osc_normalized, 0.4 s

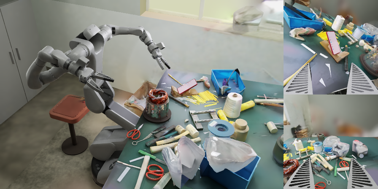R 270 -334 413, 93 0 -36, -1 -100 -1, 119. L 397 462 145, 70 -39 -59, -19 -91 38, 119. Camera 899 -1457 1226, -29 77 -56, 94 35 0

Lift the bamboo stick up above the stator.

[0.000, 0.000, 0.000, 0.000, 0.000, 0.000, -0.99, 0.024, 0.122, -0.066, 0.159, -0.006, -0.164, -0.98]
